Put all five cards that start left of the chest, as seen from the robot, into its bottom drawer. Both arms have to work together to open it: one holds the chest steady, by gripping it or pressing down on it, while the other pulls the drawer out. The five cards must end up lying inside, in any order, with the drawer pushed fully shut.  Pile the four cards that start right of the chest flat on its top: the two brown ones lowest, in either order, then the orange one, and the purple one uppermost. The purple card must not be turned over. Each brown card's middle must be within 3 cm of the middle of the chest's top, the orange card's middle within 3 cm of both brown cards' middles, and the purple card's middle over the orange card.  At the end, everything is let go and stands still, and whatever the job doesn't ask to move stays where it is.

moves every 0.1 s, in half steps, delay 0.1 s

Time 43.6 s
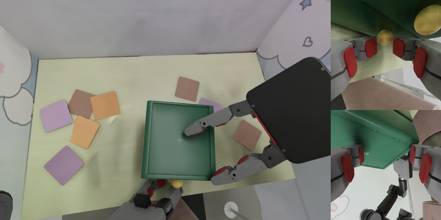C573 R535594250442575468543494410106e617561251 L523647229558568546577436499024e457545233

L500500498500500500506
hold
hold
hold
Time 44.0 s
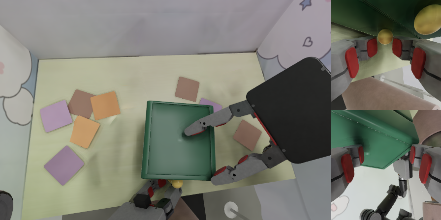C573 R535594250442575468543494410106e617561251 L523647229558568546577436499026e457545233

hold
R502502500
hold
L500502500
L500504502
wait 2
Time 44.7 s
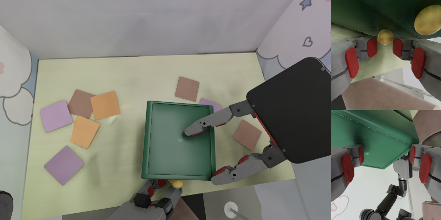C573 R535594250442575468543494410106e617561251 L523647229558568546576436498026e457545233

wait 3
L501500492
L500500484
R500502500 L500500480498502500500
L500500480496502500500
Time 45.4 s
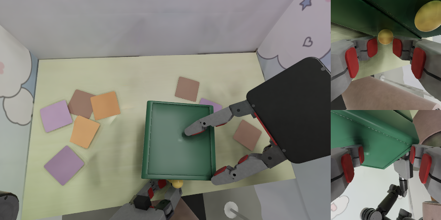C573 R535594250442575468543495410106e617561251 L523647228558567546576436498026e457546232

L500500484496502500500
L502500482494504499500
L504500482492504497500
L506500485492502497500
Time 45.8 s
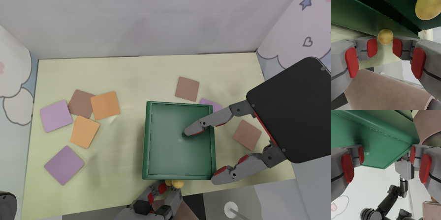C573 R535594250442575468543495410106e617561251 L523647223560569542576435499026e457546232

L505498487492502499500
L508498485490504497500
L507498487490504497500
L507498489492502497500
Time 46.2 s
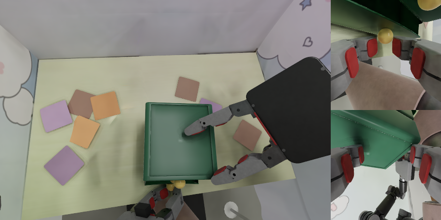C573 R535594250442575468543495410106e617561251 L525647219562570535575434502026e455542234

L509498489492502497500e473492509
L509498487490504497500e466492512
L504498496494502497500
R500500500 L504500496496500500500
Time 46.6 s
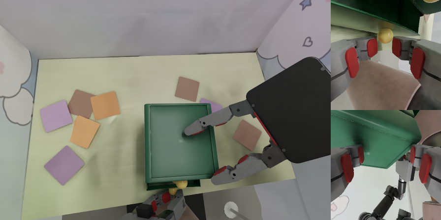C573 R535594250442575468543495410106e617561251 L526647216564571529573432504026e450540236

L505500490494500499500
L507498491494502497500e473502505
L507498493e469506507
L504498498496500500500
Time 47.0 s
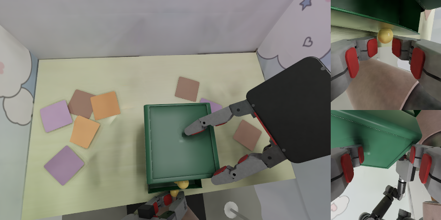C573 R535594250442575468543494410106e617561251 L528647215565572525573432506026e447539237

L503500492
L502500496498502498500
L505500492e482506502
L503500494498500500500e482508502
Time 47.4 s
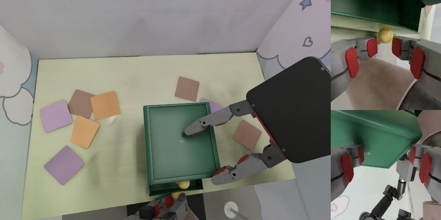C573 R535594250442575468543494410106e617561251 L529646213566571523572431507026e445539237

L502500496
L502500496498500500500
L502500496
L502500496498500498500
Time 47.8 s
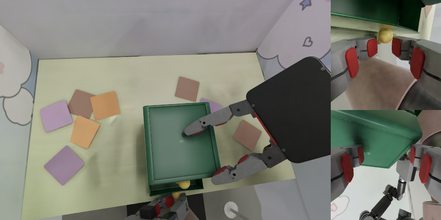C573 R535594250442575468543494410106e617561251 L529646213566572523572431507026e443540237

L502498496e486502500
L500500496
L500500496498500500500
L501500494
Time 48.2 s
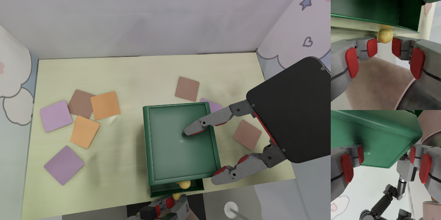C573 R535594250442575468543494410106e617561251 L530646212567571522571430508026e442541237

L502500496
L502500496
L500500496
L501500494498502500500
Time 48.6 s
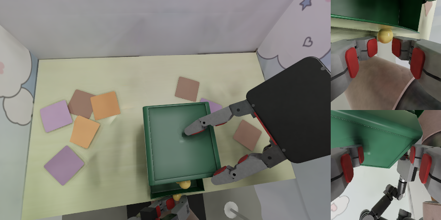C573 R535594250442575468543494410106e617561251 L530646211567571521571431508026e442541237

L500500496
hold
hold
hold
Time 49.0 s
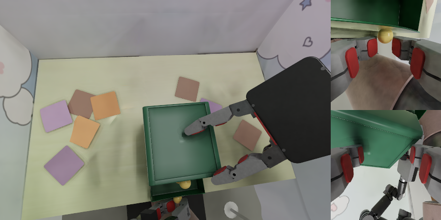C573 R535594250442575468543494410106e617561251 L530646209567571519571431508026e442541237

hold
L500500500500500500522
L500500500500500500522
R500502500 L500500502500500500505
L500500502500500500505
L501502508
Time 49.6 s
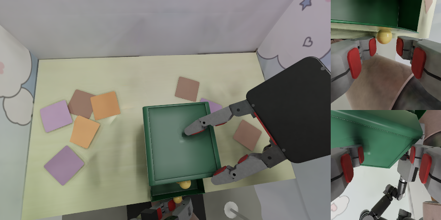C573 R535594250442575468543494410106e617561251 L530646209567571520571430508047e442541237

L500504514
L501502510500500500482
L500502504500500500485
L500500502500500500505
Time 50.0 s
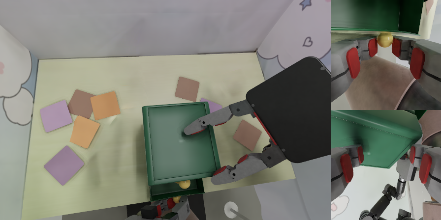C573 R535594250442575468543495410106e617561251 L530647211567571520571431508026e441540238

hold
L502500500500500500505e490508499
L502500500500500500506e490510499
hold
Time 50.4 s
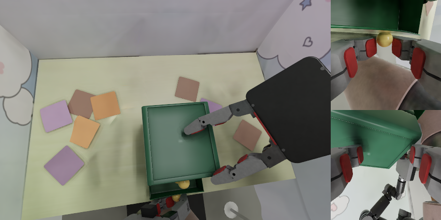C573 R535594250442575468543495410106e617561251 L530647212567572520572431508025e440540238

hold
R502502498
L500500498
L500500496
L501500494498502500500
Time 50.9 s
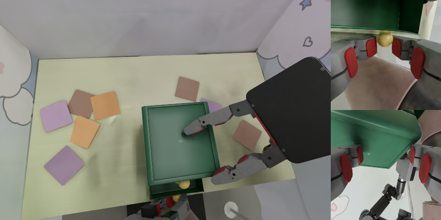C573 R535594250442575468543495410106e617561251 L530647212567572520572431508025e440540238

L501500494
L502500498
L500500496498502500500
L500500496
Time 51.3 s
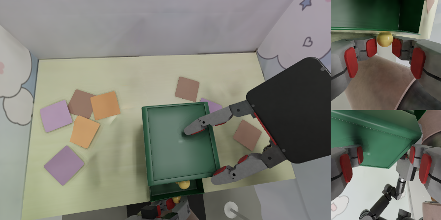C573 R535594250442575468543495410106e617561251 L530647210567572518572431508025e440540238

L500500498
hold
L500500496498502500500e484502500
L500500496e482502502
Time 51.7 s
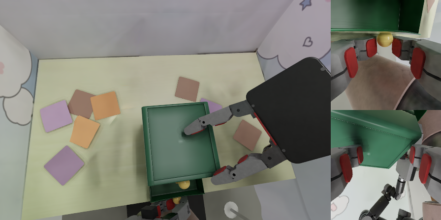C573 R535594250442575468543495410106e617561251 L530647210568572517572431508025e439539238

L500502500498502500500
L500502496
L500500496
L501500494498502500500
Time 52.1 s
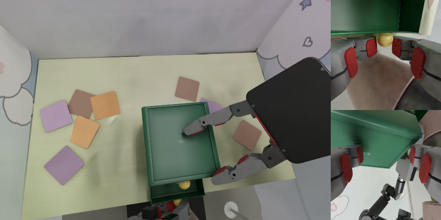C573 R535594250442575468543495410106e617561251 L531647209568572515572431508025e437539238

R500502500 L501502494
L500500498
L500500496498502500500
L501502494e484502500
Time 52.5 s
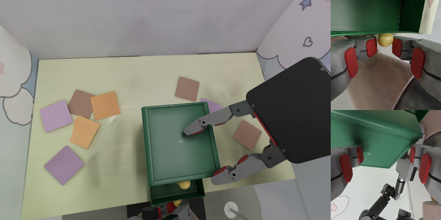C573 R535594250442575468543495410106e617561251 L531647208568572513572431508025e436539238

L500500498498502500500e486504500
L500500498
L500502498
L500500496498500500500
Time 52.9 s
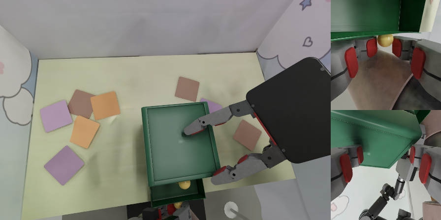C573 R535594250442575468543495410106e617561251 L531647207569572511572431508025e434539238

L501500494
L500500496498502498500
L501502494
L500502498498502500500
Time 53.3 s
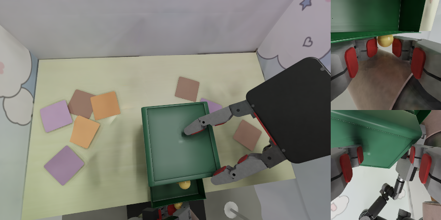C573 R535594250442575468543495410106e617561251 L531647206569571510571430508025e433539238

L500500496
hold
hold
hold
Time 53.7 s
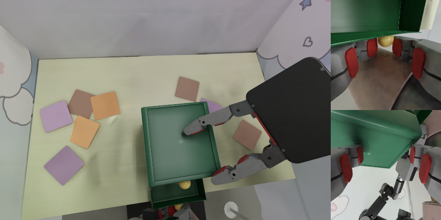C573 R535594250442575468543495410106e617561251 L532647205570571508571430508025e433539238

hold
L500500500500500500522
L498500500500500500522
L498500500500500500505
L498500500500500500505
L492492499502498502500
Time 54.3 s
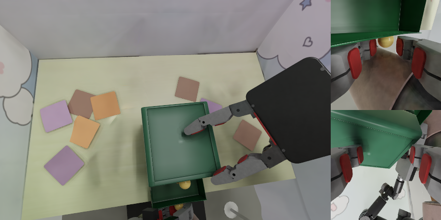C573 R535594250442575468543495410106e617561251 L531647205570571508571430508046e433538238

L484484498502496504500
L476474495503494506505
L470470497505492507507
L473474491502488498495
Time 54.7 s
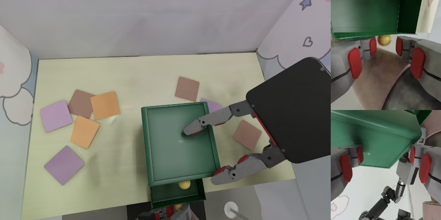C573 R535594250442575468543495410106e617561251 L528643206567573513573432509046e434538238

L480476496503482490495
L477482489501480490507e516572480
L471486485499480492500e525572475
L467490484501480494500
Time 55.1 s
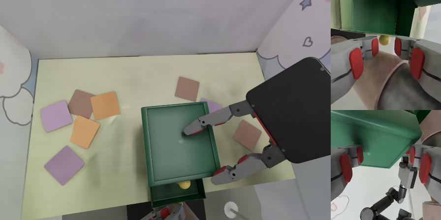C573 R535594250442575468543495410106e617561251 L522638206568569525567428517038e436548235

L466494482498480496500
L460496484498480500508e523576454
L453496485500480502500e532574447
L451496487500480502500
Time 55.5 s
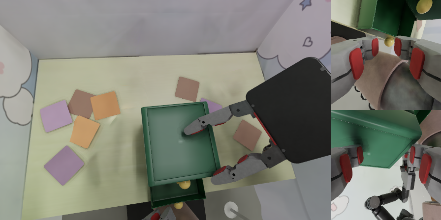C573 R535594250442575468543495410106e617561251 L514636204565567536562426527038e439565226

L445498492502478504500
L431492523511478509508e515560435
L422486548519478514500e516542447
R502500500 L436488571517472512500
